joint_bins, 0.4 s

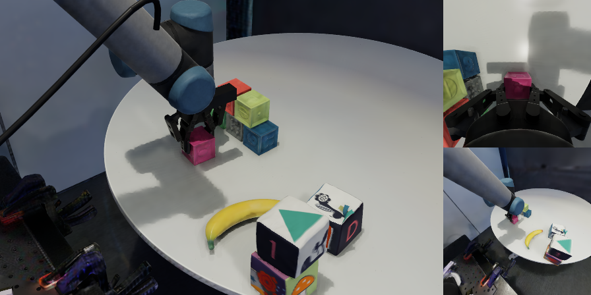R joints -185 -60 114 -144 -90 89, 557 85 36, 1 0 -100, -100 8 -1, 45. Camera 40 -646 719, 49 62 -62, 78 -62 0

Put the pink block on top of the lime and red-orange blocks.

128 125 128 131 128 128 16
